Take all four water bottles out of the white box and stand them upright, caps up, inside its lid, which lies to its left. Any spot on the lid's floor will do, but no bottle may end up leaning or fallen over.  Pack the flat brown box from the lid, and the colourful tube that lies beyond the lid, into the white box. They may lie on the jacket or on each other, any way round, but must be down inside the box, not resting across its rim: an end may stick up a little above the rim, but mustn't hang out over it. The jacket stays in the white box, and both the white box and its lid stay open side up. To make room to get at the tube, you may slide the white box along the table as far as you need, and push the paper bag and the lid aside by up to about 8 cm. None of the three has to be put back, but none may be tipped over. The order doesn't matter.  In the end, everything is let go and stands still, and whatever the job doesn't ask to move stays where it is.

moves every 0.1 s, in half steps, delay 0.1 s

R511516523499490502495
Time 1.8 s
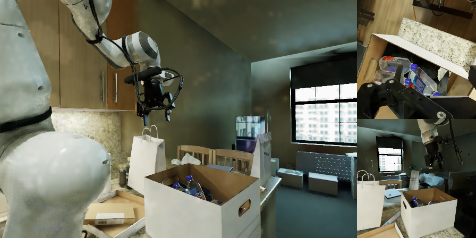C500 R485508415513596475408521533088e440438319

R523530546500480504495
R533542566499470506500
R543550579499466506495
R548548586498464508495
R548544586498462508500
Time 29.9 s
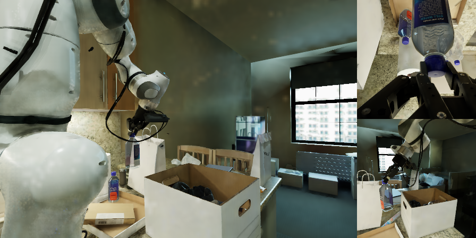C500 R442521482450579535442499419030e452440346

R403518552507484508490
R418512548506484507490
R416514549506484507490
R413516550506484507490
R405522553506484505490
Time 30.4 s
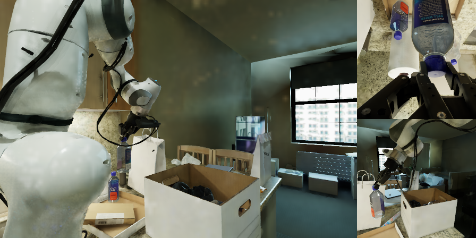C500 R430527487447578533446499416030e453442351

R419516546505486504490
R416518547505486504490
R414518548504486506490
R406520551504484506490
R419514546502488505490
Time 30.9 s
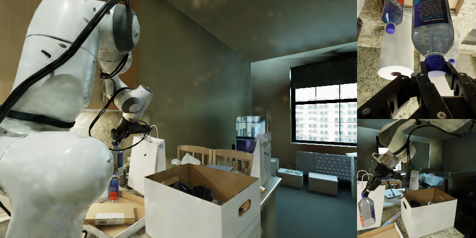C500 R417534492445578531451500413030e454445359

R416516547502488505490
R413516550501488507490
R403520552501488507490
R416514547501490507490
R416518549501490507490
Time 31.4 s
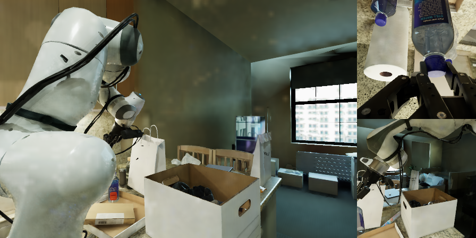C500 R405541497443578528457501410030e454450368

R413520550501490507490
R408524552501490507490
R419516546501492507490
R427530543501492507490
R435542540501492507490
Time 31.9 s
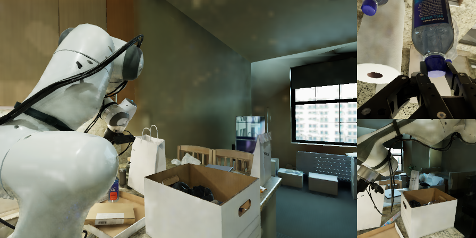C500 R392548501442578525461501408030e453457376

R438556539501492507490
R448570535501494507490
R461578532501496507490
R471580529501496507490
R477580525504494506490
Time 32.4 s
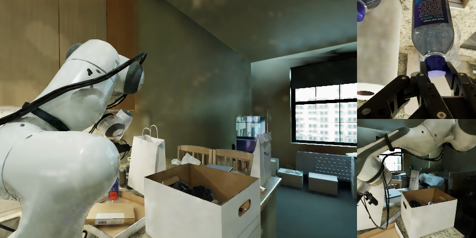C500 R386562504442578524462499407030e452465384

R480576524506494507490
R478566523506494507490
R476544522506494507490
R475530521506494507490
R475520521506494507490
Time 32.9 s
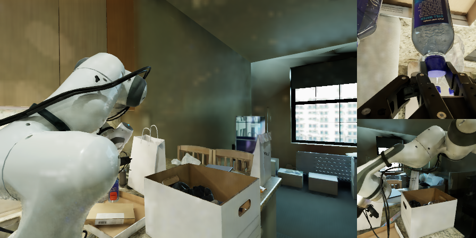C500 R386579504442578523462499408030e453472391

R476516522506494507490
R476514522506494507490
R477512520506494507490
R477502520506494507490
R477500520506494507490
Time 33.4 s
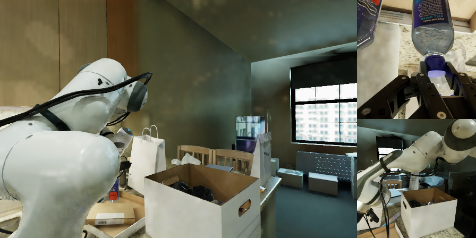C500 R386585504442578523462499407030e453476393

R477500520506494507490
R478502519506494507490
R478508519504494506490
R481510518504494506490
R481510518504494506490
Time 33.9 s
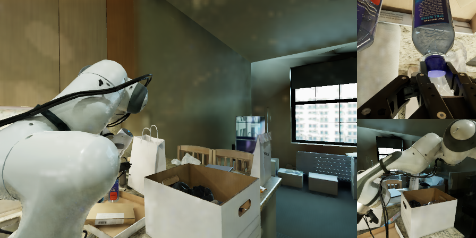C500 R386585505441578523462499407030e453477393

R480510515504494506490
R480510515504494506490
R482510516504494506490
R483510514504494506490
R483510514504494506490
R483510514504494506490
R483508514504494506490
R483508514504494506490
R483508514504494506525
R483508514504494506525
R483508514504494506525
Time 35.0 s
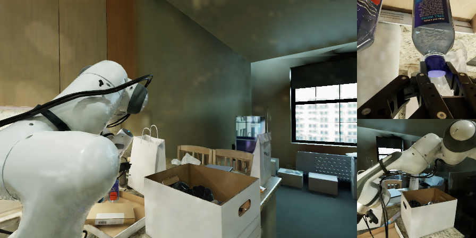C500 R386586505441577523462499407033e453478394

R482504516504494506518
R483496517505496504509
R489488515
R494486508
R499490502
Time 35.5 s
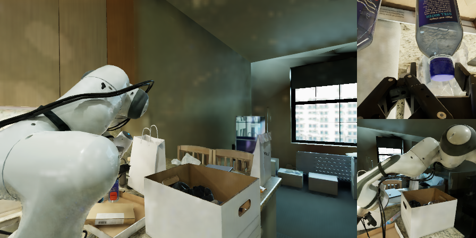C500 R383588507439576523464500407055e454481396

R502494496
R503500493
R502500492
R502500492
R522466481
R542430471
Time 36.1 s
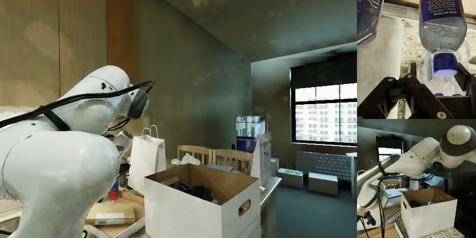C500 R383586508439575524464501407055e454480395

R571402456495498496500
R592386439493496492500
R600404427487494485500
R597428419483494479500
R593452418481496476500
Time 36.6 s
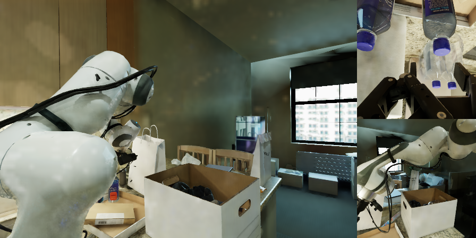C500 R395572505440577522467501406055e459470388

R569472433483500479500
R569476437483502479500
R573474437481502478500
R585468436481500476500
R569470446485502480500
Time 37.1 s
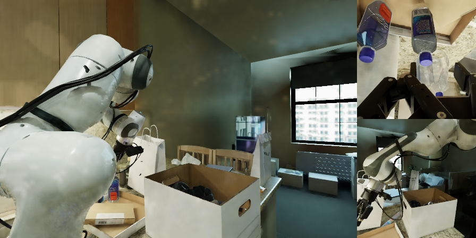C500 R408567496448585514471498404055e459461380

R571464447485502480500
R575464442483502479500
R584462438482502476500
R568466448484504482500
R569464446485504480500
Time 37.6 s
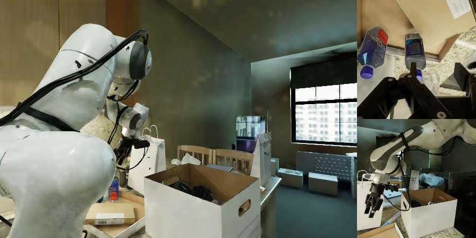C500 R422562489459591506474494404055e459456375

R573464443483504479500
R581462440482502476500
R565466451486504483500
R567464452487504481500
R570462449485504480500
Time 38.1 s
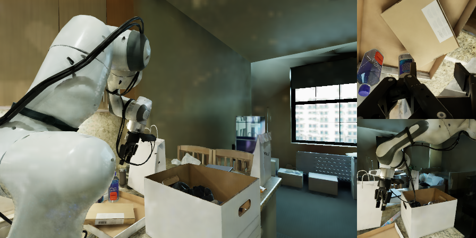C500 R434558482469595498475490404055e459453370

R580460442484502477500
R563462454489504482500
R565462455489504482500
R568462452487504481500
R578462446484502477500
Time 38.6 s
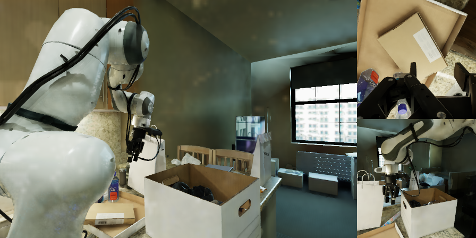C500 R447554474480598490477486404055e459450367

R562466456489504482500
R564466457489504482500
R569468455487504481500
R581470449486504478500
R562472461491504482500
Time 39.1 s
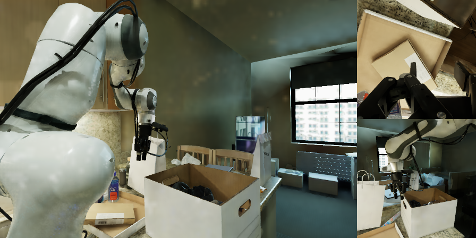C500 R460551467493598482478481404055e459448364

R563474459491504482500
R568478454489502482500
R579480449486502478500
R562482456491502482500
R563484454491502482500
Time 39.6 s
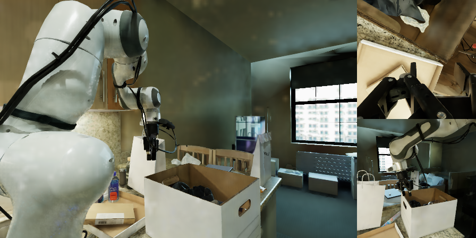C500 R474550460504597475477477405055e459448363

R567484450489500482500
R578486441488500479500
R559486453490500484500
R559496450490500484500
R563504445490498484500
